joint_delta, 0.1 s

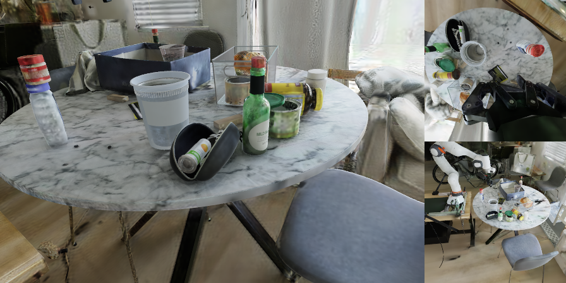R joints 1 -25 -19 -145 -4 127 -40, 417 -122 281, 11 5 -99, -42 91 0, 58. Camera 98 -650 262, 69 56 -46, 60 -80 -6

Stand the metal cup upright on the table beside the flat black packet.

R504641412574515544332501
